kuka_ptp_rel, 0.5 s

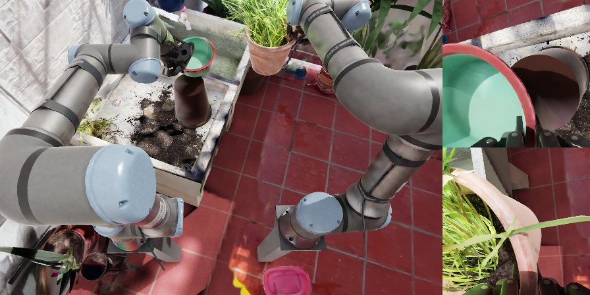R joints -85 -103 -86 -70 109 32, 635 -298 424, 15 33 -93, -40 -84 -36, 16. L joints -89 -83 -111 -55 78 -242, 517 122 416, 34 -20 -92, -80 45 -39, 13. Camera -183 -19 1080, 48 0 -88, -1 -100 -1

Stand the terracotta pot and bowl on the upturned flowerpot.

R: GRIP(0.0)
L: PTP_REL {A1 0.82, A2 2.56, A3 -4.07, A4 1.53, A5 -0.22, A6 1.12}
L: GRIP(0.0)
